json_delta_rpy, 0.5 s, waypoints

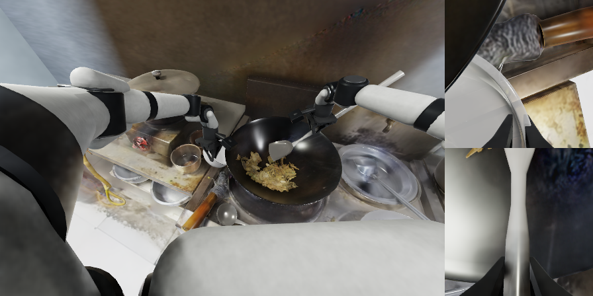R 548 -305 238, 3 -12 -99, 100 4 2, 16. L 485 97 173, -35 0 -94, -69 67 26, 7. Base. Camera 65 55 678, 68 0 -73, -3 -100 -3

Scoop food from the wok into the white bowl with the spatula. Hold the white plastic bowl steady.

{"right": {"position": {"x": 1.0, "y": -4.8, "z": 2.7}, "rotation": {"roll": -0.5, "pitch": 0.1, "yaw": -0.5}, "grip": 0.00}, "left": {"position": {"x": 0.0, "y": 0.2, "z": -0.1}, "rotation": {"roll": 0.1, "pitch": 0.0, "yaw": 0.1}, "grip": 0.00}}
